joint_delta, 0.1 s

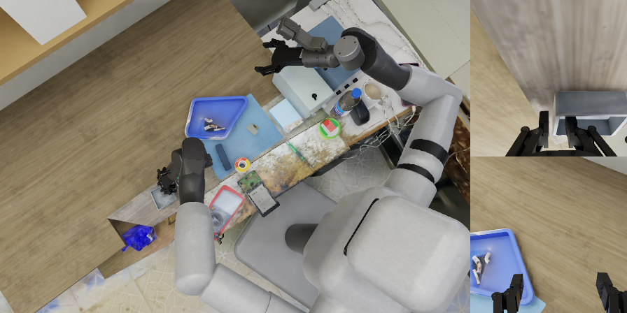R joints -6 62 18 -121 75 58 -10, 471 -334 225, 80 21 -57, 25 -97 0, 72. L joints -93 3 129 -60 -7 30 -69, 544 139 21, 25 43 -87, -86 50 0, 17. Camera 288 112 1173, 9 -16 -98, -84 -54 1

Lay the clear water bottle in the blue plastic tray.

R500500500500500500500501 L499499500498500501500499
